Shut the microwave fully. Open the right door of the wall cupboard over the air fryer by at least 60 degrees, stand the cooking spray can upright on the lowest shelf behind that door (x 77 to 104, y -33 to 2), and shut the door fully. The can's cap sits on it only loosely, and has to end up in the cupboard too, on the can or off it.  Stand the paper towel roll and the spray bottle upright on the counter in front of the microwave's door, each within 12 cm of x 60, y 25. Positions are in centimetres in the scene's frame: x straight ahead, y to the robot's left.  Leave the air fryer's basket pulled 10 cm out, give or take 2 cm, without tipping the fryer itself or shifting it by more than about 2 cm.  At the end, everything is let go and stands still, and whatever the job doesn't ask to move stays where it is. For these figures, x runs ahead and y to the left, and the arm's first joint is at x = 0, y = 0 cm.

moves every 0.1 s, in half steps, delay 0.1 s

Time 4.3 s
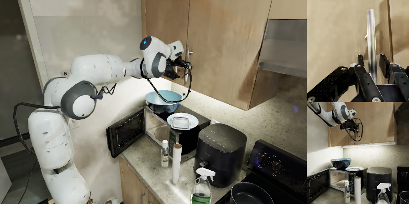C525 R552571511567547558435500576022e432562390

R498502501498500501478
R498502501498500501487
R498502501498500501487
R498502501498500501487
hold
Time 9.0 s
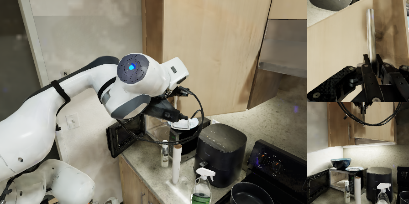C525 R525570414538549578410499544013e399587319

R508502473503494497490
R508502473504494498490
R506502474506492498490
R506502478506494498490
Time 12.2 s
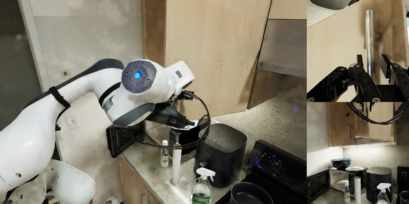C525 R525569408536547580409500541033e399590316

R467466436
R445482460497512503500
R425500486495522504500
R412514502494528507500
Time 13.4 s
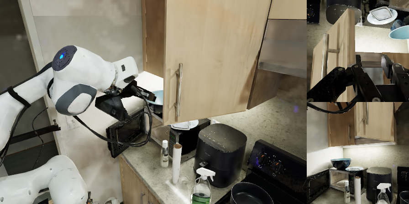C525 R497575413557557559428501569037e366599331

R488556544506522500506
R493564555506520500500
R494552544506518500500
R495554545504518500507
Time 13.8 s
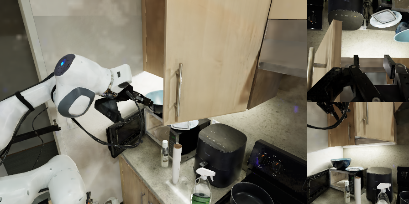C525 R496584421561558554433501574044e362600335

R496554547504520500507
R497560555504520500500
R500548541504518498500
R503550544504518498506
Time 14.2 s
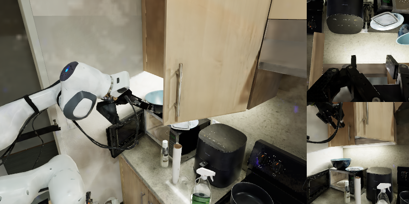C525 R494593430564558550438501579052e360600339

R505552548504520498506
R505560559504520500500
R507548547504518500500
R509550548503518501506
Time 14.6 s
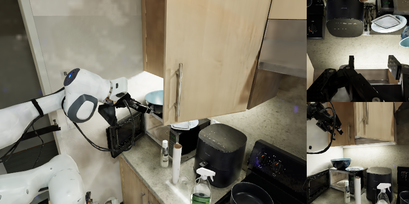C525 R493600438567558546443501582057e358599343

R509550553504520500506
R508556562504520500500
R509546548504518498500
R510546550502516499506
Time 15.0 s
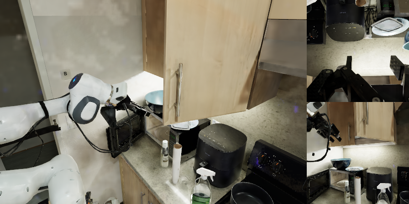C525 R493609447569559541449501586063e358595349

R510548554504518500506
R507554564504518500500
R507544553504516500500
R508546555504516498506
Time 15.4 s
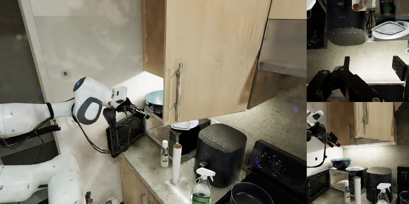C525 R493617455572560536455501589069e358592357

R507546560504516500506
R505550569504518500500
R507536558504514500500
R509536563504514500506
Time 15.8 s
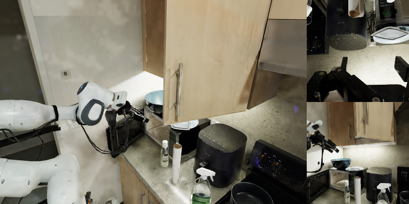C525 R492626463574560530461502592076e358589366

R507540569504516500506
R505546576504516500505e505492595
R505536565504514500500
R507530560506512500507
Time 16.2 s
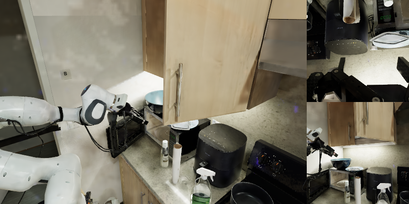C525 R492634471575561525467502594082e358588376

R507524553506510500506
R505522550506510500500
R503518544506508500500
R503514540506508500500
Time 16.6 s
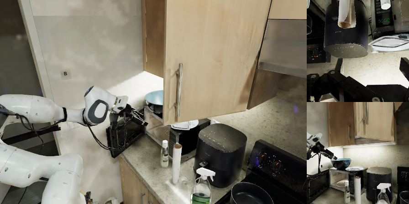C525 R492639477576561522471502596088e359588384

R503508533506506500500
R504506531506506500500
R503506527506506500500
R504506526504506500500
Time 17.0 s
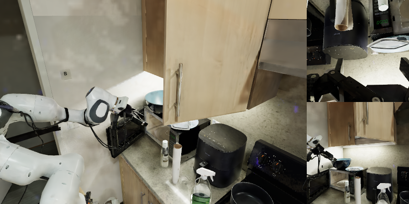C525 R492641480576561521473502596088e359588388

R503506527504506498500
R503504523504504498500
R503500518
R504496514
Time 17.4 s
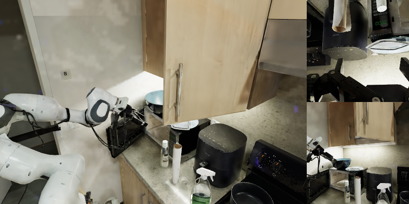C525 R492642482577561520474502596088e359588391

R503494512504504500500
R502494510
R502496510
R501498508
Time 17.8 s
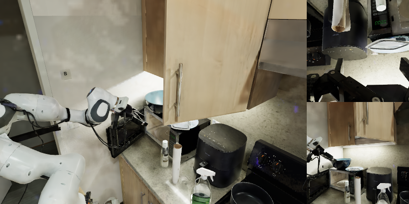C525 R492642483577561520474501597088e359588391

R502500506
hold
hold
hold
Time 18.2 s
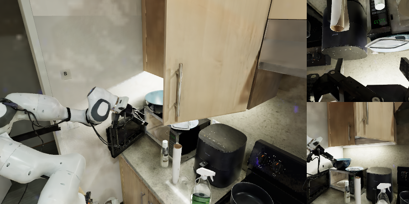C525 R493642483577561520475500597088e360589392

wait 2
Re499500498
R499502503499500498500e500502504
R502506510498502494500e499506513
R507510517496506491500e497510525
R512512523496508486500e499516539
R516518528496510484500e501520549
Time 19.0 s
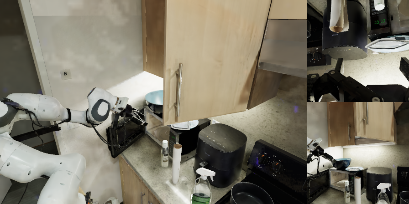C525 R492644485579559517477501597088e360589395

R520522533495512483500e502524558
R522530538496512480500e503528566
R524538542495512478500e506534571
R525550544494510476500e508538577
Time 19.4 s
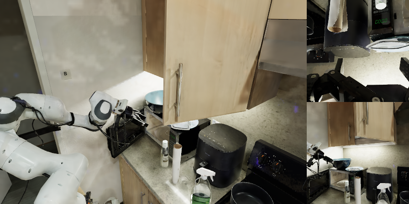C525 R495650491583554511484505599088e361592404

R527560545496510476500e510544580
R528572547496508476500e514548585
R530582546496506476500e518552586
R530594546497504477500e523554586
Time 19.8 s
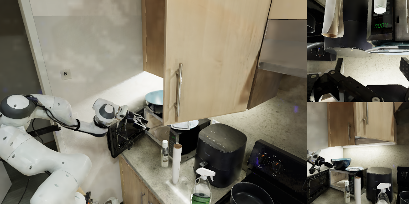C525 R498662497588547505490508599088e365596415

R528604542499502481500e526556584
R527614539500500485500e532556582
R523622536501498487500e535556579
R521628530502496490500e538556575
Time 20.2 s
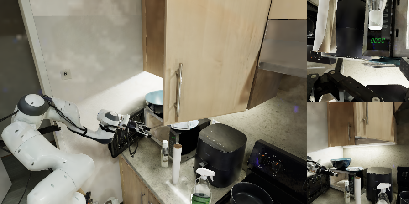C525 R501680502591542503493509599088e370601427

R518632527504494494500e542554569
R514634522506494498500e542552565
R508632518506492500500e543548558
R502626514506492504500e541546552
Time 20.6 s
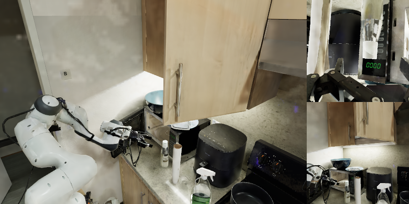C525 R502703504591541505492506600088e378607437

R498618512507492506500e541542546
R497608508506494508500e536538539
R494598507506494508500e533534534
R493584505505494507500e527530528
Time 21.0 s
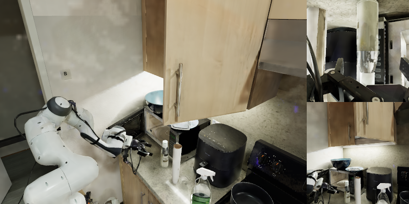C525 R501717505590543507491502600088e383611442

R495566504503494507500e520526522
R496548502502494504500e512520514
R498530501499494503500e506516508
R497520499498494501500
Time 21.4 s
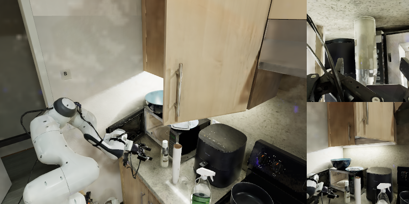C525 R501723505589545509491499600088e387613445

R499516498
R498516496496496502500
R498516496496496502500
R498516496496496502500
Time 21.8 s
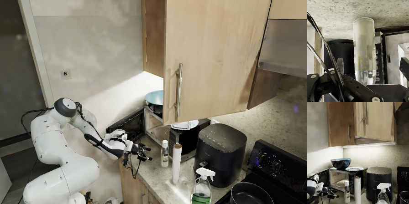C525 R501724506589545509490498600088e387613445

R500514496
R501510497
R501504497
hold
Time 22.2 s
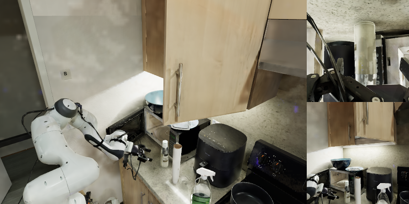C525 R501726505588546510489500599088e387614445

hold
R499496503
R501496502
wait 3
R522504502
R543514504
R561522507
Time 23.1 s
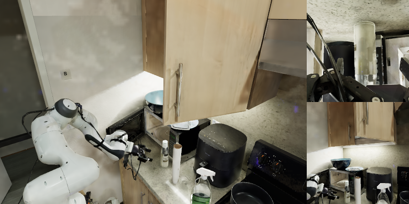C525 R502726505588546510489500599088e388616446

R573528509e524566531
R576530512e522576532
R575530514
R572532518
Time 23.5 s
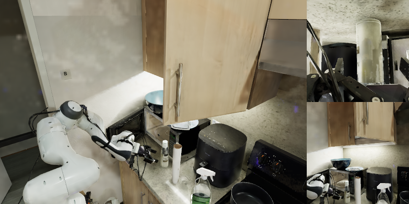C525 R515729505588547509490499599088e394622451

R571532520
R558526519
R546520518e514560514
R530514516e503552507
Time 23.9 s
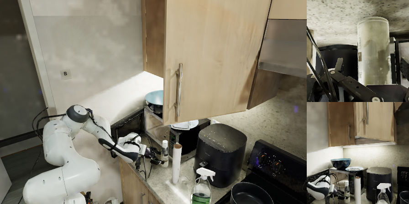C525 R523733506588547509490499599088e398629453

R521508515
R512506514
R509502511
R508500510
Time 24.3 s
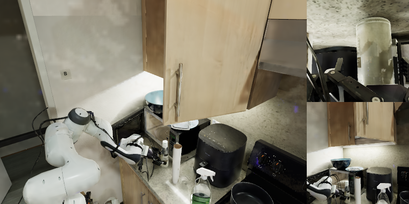C525 R525734507588546510490498599088e399633454

R508498508
R507498506497498499460e493518499
R505498507497498499460e491518499
R504498505497498499460
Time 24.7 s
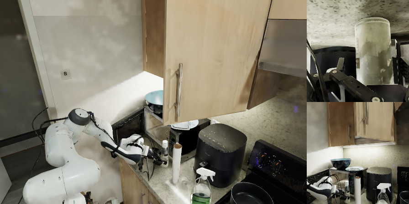C525 R526735508588547510489498599076e398634454

R502498504497498497460
R499498503497498497460
R497496503499498498460
R496496502499500498460
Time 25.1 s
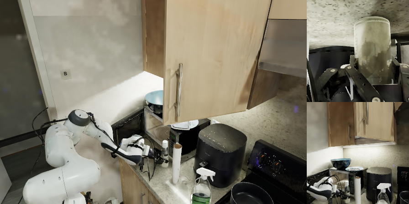C525 R526735508588546510488500599054e398636454

R497496499500500500460
R499496498500500500460
R501498497
R500498496
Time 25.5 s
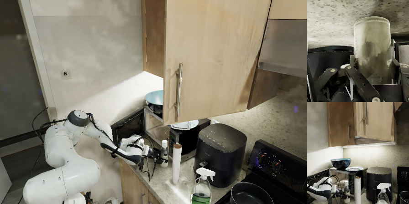C525 R526735509588546511488500599054e397636454

R500498496
R500498496
R500472496
R501448497
R498426496
R494414496
R489436494
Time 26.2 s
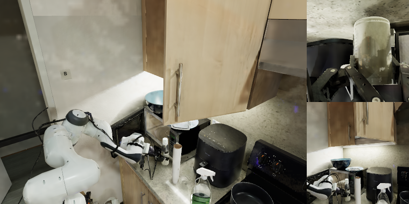C525 R528727509589543512487500599054e396634454

R487462490499504507490
R486484488499504507490
R490494487498502505490
R491498489
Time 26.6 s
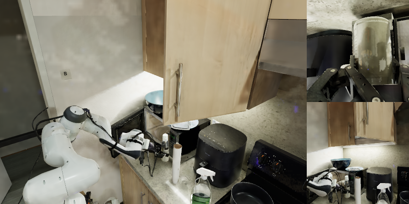C525 R527722509589544511488499599054e396629453

R490500491
R490500496
R493498499
R497496499
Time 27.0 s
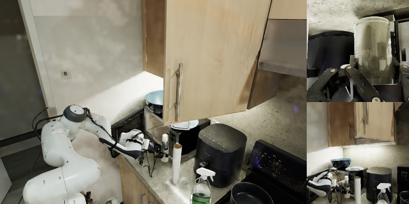C525 R526722508588546511487500599054e396627452

R501496497
R506500498
R506502498
R504504500
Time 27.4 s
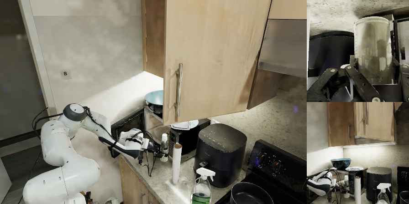C525 R525721508588546510488500599054e396625452

R505502502
R503502503
R504500505
R502500506
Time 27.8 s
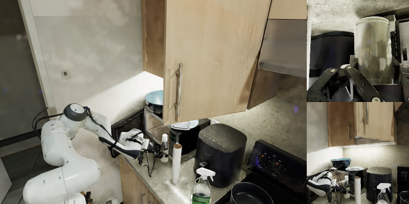C525 R526722507588546510489500599054e396624452

R502500506
R496454500
R488408492500496500490
R480366482500494500490
R469342472501492502490
R458342461502492504490
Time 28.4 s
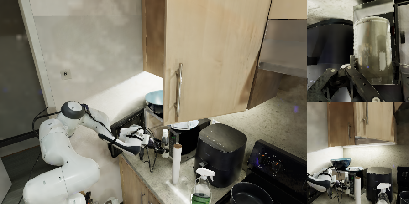C525 R527706509589543512486501599054e394617449

R451350455500494506490
R451356455501494508490
R452360457501492508490
R456360457501492508490
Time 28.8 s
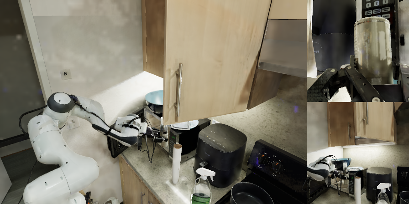C525 R523682505589542516482501598054e389601439

R461360458501492508490e501362376
R464360461499490509490
R463364463500488511490
R467366466500486511490
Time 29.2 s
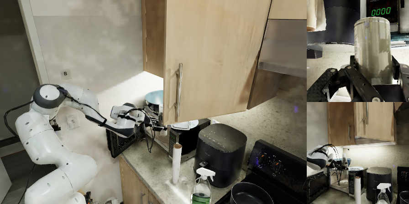C525 R521657501589542520477501597054e388584423

R468372470500486511490
R472374475500484511490
R474374480501482508490
R477370486501482508490
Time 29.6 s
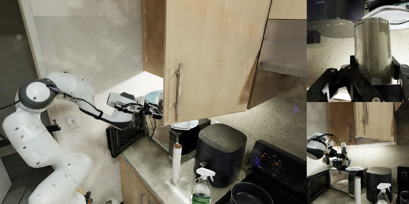C525 R520632495586544527469502595054e392570402

R479362487502482506490
R481354491504480505490
R484346492503480503490
R500342494505480502490
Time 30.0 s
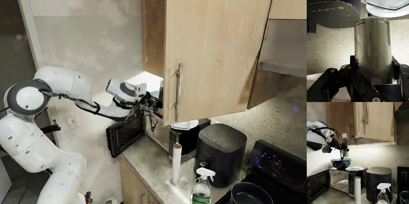C525 R521615492582547532462502593054e396565388

R512336497506480500490
R535338501508480499490
R552342505508478499490
R572352507508480499490
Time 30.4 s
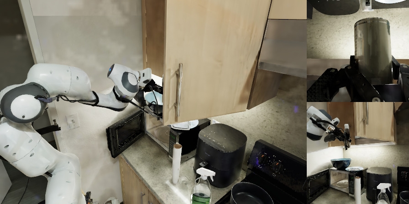C525 R528593488579547539454503589054e403562378

R586358510508480499490
R599366513508480499490
R605370517510480498490
R609374522510482498490
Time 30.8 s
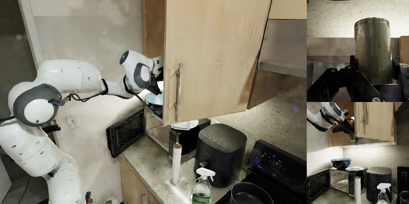C525 R543581486576548545448503585054e414561377

R610376524511482495490
R595394536512486493490
R579412543514490492490
R553428543512492493490
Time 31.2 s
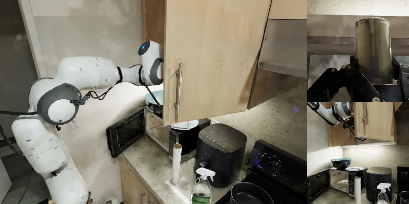C525 R560573488573547549442504582054e426561382

R535438544514494492490
R527440539516496491490
R521440535516498491490
R511438526516498491490
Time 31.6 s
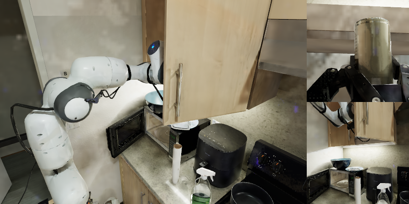C525 R567574493573547550441504581054e433562387

R507436523518498490490
R506434519518498490490
R506436519518498490490
R505436517518498490490
